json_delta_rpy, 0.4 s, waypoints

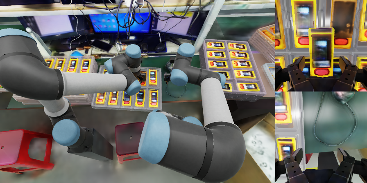R 310 -276 139, 0 0 -100, -8 -100 0, 68. L 353 -30 97, 0 0 -100, -9 -100 0, 68. Camera -171 -40 925, 48 -1 -88, -3 -100 0

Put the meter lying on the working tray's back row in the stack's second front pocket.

{"right": {"position": {"x": -0.1, "y": -0.1, "z": 0.2}}, "left": {"position": {"x": 3.4, "y": 0.2, "z": -33.0}, "rotation": {"roll": 0.0, "pitch": 0.0, "yaw": 0.1}}}
